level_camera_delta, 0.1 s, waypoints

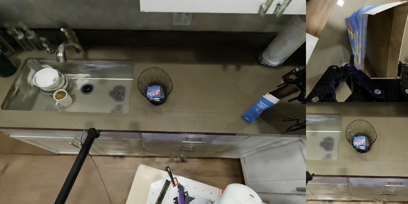R 564 596 361, -13 98 16, -46 -20 87, 69. Camera 813, 0 88 47, 100 0 0

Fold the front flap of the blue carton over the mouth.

R496502506488502491501
